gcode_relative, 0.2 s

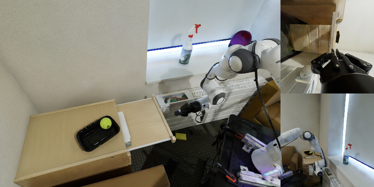R 494 -127 -27, 64 75 -13, 9 9 99, 15. Camera 387 560 822, 35 -61 -71, -86 -51 1

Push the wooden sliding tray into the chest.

G91 G1 X7.4 Y8.3 Z-6.8 A1.3 B-0.9 C-0.5 S14.9
